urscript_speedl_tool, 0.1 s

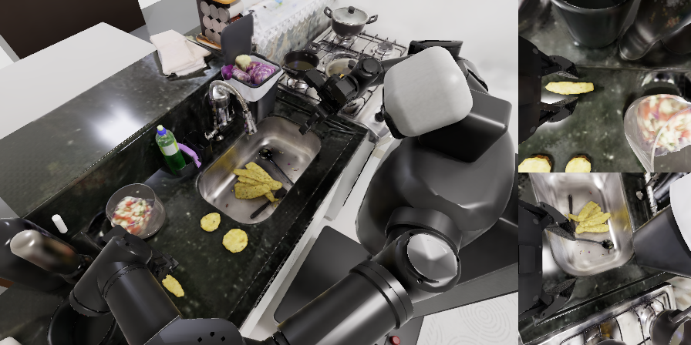R 198 759 753, -22 94 26, 76 0 65, 92. L -282 806 196, -14 98 10, 59 0 81, 47. Camera 822, 0 81 58, 100 1 0

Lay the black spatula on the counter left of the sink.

speedl(in_tool([0.000, 0.000, 0.000, 0.00, 0.00, 0.00]), a=5) # right
rq_move(0) # right
speedl(in_tool([0.016, -0.001, -0.059, 0.00, 0.00, 0.00]), a=5) # left
rq_move(123) # left
